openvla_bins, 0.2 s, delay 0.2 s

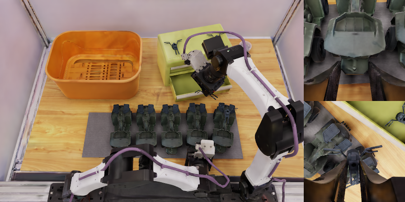R 208 -38 955, -20 27 94, 70 -64 33, 17. L 170 187 968, 6 -68 73, 100 6 -3, 42. Camera 969, -1 -51 -86

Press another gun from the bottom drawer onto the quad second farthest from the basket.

125 136 126 123 143 153 0 128 128 128 128 128 128 86
